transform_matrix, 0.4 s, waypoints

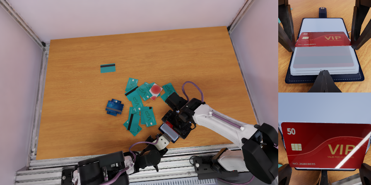R 173 -126 33, -17 20 -96, -73 -68 -1, 84. L 141 -88 16, 57 -70 -42, -77 -63 1, 0. Camera 68 32 864, 34 -1 -94, -9 -100 -2
right matrix: 0.657 -0.734 -0.171 0.173 -0.706 -0.679 0.203 -0.126 -0.265 -0.012 -0.964 0.033; gripper: 0.084
left matrix: 0.275 -0.774 0.570 0.141 -0.322 -0.633 -0.704 -0.088 0.906 0.010 -0.423 0.016; gripper: 0.000

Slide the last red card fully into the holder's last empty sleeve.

right matrix: 0.659 -0.732 -0.176 0.178 -0.703 -0.682 0.202 -0.135 -0.267 -0.009 -0.964 0.032; gripper: 0.081
left matrix: 0.288 -0.779 0.556 0.141 -0.356 -0.626 -0.694 -0.086 0.889 0.002 -0.458 0.004
